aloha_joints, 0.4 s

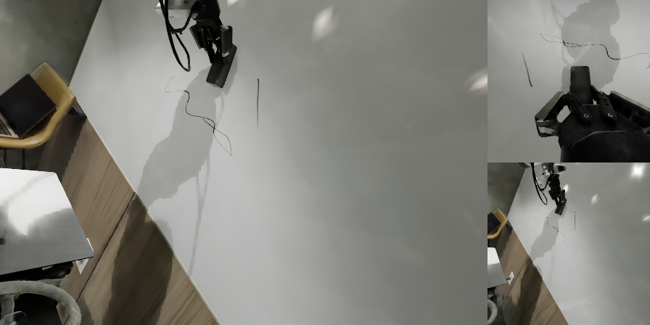R joints -6 -12 16 -122 -39 155 35, 650 101 538, 76 -16 -62, 2 97 -23, 46. Camera 138 -455 501, 84 49 -24, 53 -66 53
[-0.096, -0.209, 0.278, -2.133, -0.676, 2.699, 0.603, 0.52]

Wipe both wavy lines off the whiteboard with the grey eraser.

[-0.164, -0.266, 0.223, -2.223, -0.797, 2.765, 0.539, 0.07]
